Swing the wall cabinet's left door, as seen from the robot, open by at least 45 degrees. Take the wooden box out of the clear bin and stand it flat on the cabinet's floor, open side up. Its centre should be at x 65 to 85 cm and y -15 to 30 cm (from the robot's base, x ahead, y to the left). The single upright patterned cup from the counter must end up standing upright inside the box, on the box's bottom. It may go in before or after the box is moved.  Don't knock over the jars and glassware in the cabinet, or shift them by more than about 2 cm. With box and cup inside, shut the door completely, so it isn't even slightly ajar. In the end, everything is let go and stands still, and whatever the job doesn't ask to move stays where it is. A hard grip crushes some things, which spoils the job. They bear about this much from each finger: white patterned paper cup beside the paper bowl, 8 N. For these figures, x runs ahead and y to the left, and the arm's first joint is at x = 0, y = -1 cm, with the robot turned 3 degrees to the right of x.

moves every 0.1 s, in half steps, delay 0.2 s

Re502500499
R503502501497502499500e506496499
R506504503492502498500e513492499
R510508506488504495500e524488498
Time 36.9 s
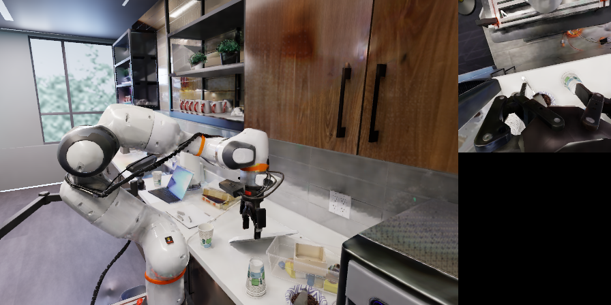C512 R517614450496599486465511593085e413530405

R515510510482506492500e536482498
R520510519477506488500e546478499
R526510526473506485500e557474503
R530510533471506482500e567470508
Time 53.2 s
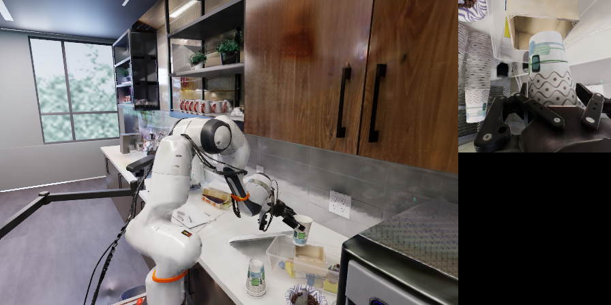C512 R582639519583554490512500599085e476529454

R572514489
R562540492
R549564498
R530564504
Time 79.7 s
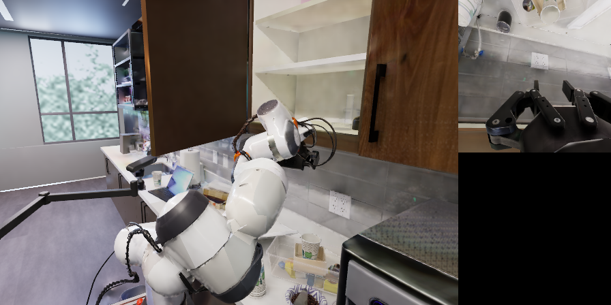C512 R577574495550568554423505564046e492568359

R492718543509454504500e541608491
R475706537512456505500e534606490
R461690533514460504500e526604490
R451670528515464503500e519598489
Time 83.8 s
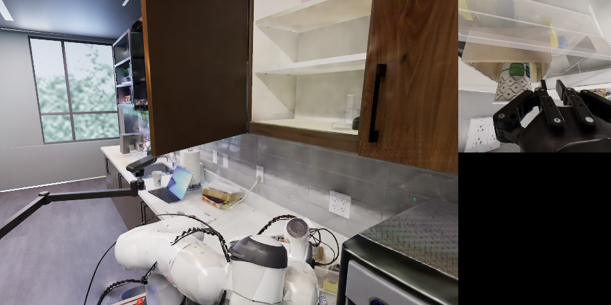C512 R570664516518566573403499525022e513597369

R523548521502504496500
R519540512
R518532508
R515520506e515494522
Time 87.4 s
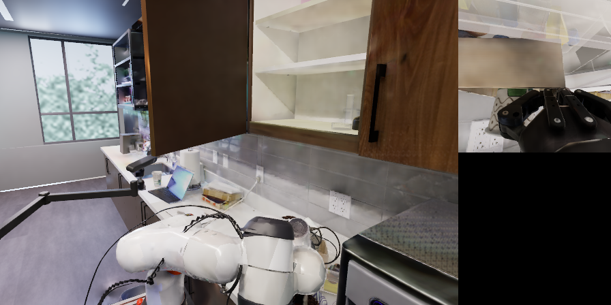C512 R574663521521564574404499528006e519590377

hold
R504502502
R502500503
R502500503
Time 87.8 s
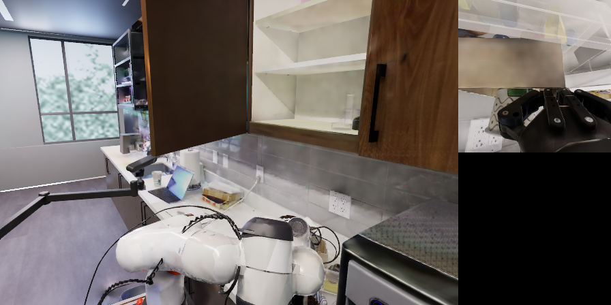C512 R573663520520565573404500527006e518590376

R502500503
R502502503
R502502503
R502494503
R501488502
R500470500
R499454498
R492428493497502499495
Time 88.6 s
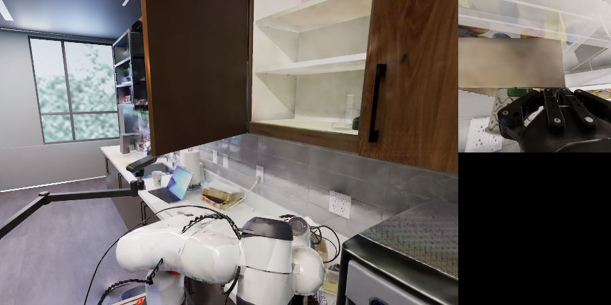C512 R574661521520564574404500527006e518589376

R485408486497506499495
R474388478497510499495
R464378472498516501495
R451374470497522502495
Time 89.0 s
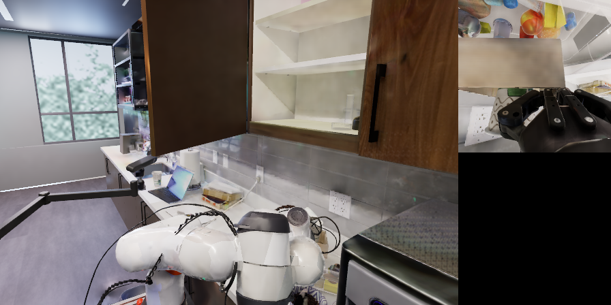C512 R573648522522563574404501527006e515582375

R445372471497526502495
R440372472497530502495
R442370471496532500495
R445370471497532499495
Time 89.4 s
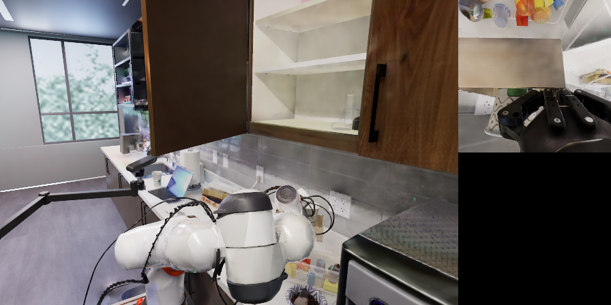C512 R565627520528563572407500536006e506569371

R449368471499534498495
R450368473500534500495
R454364475503534501495
R455360477504532500495
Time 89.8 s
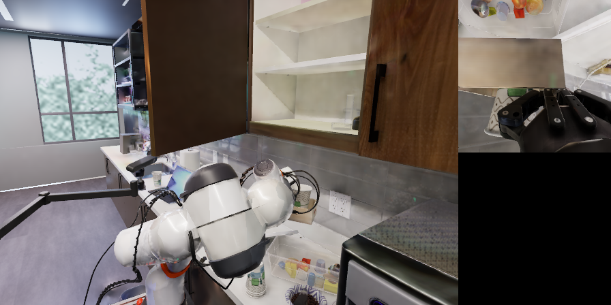C512 R556606518539565566413502549006e493555368

R459354480506532499495
R461348480509532500495
R461342480509534500495
R461336480512534500495
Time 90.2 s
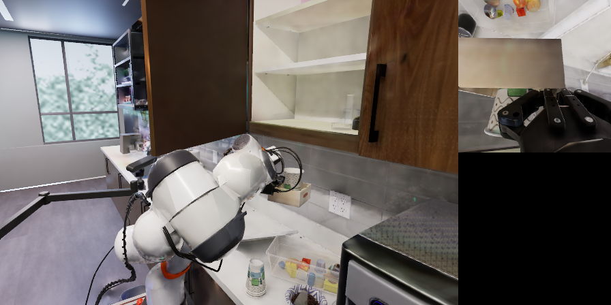C512 R546587516548566558421504561006e481548367

R466328480513534499495
R470320480515532498495
R488360484515524498495
R491358484518524499495
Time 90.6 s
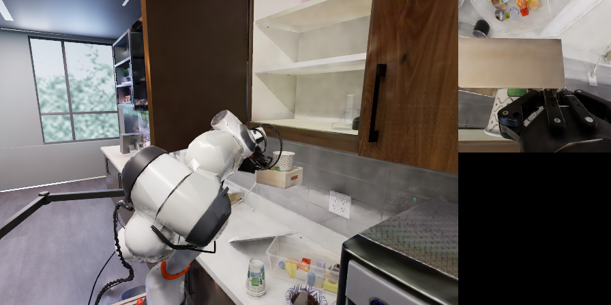C512 R536568514556566549430506571006e474544367

R498352488516524500495
R498332492516526500495
R504360500515520498495
R514354513513518499495
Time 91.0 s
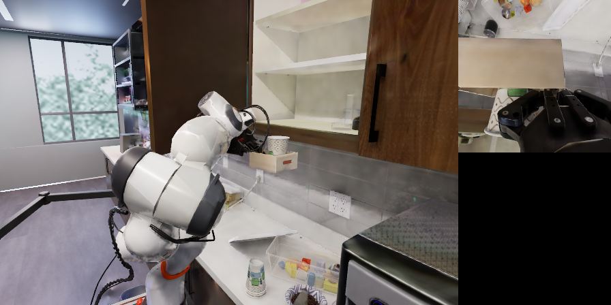C512 R532553511561565545437506577006e470542368

R525350520513518502495
R541332527513516502495
R539358524513512502495
R548352528512508500495
